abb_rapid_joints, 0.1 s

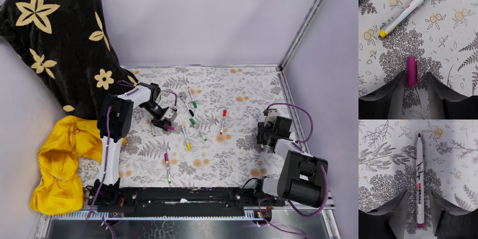R joints -18 75 24 0 -11 -13, 277 -366 30, 66 0 -75, 0 -100 1, 29. L joints -19 130 93 -63 48 102, 338 83 24, -35 -64 -68, -88 47 1, 28. Camera -170 11 972, 50 2 -87, 0 -100 -2
T_ROB_R: MoveAbsJ [-17.7,74.9,23.9,0.1,-11.2,-13.3], vmax, fine, tool0;
T_ROB_R: g_MoveTo 28.5;
T_ROB_L: MoveAbsJ [-18.9,130.0,92.8,-62.8,47.8,102.2], vmax, fine, tool0;
T_ROB_L: g_MoveTo 27.8;

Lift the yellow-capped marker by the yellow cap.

T_ROB_R: MoveAbsJ [-17.9,67.0,32.1,-15.0,-11.3,-13.1], vmax, fine, tool0;
T_ROB_R: g_MoveTo 28.4;
T_ROB_L: MoveAbsJ [-18.8,125.8,98.5,-71.0,48.0,101.2], vmax, fine, tool0;
T_ROB_L: g_MoveTo 28.6;
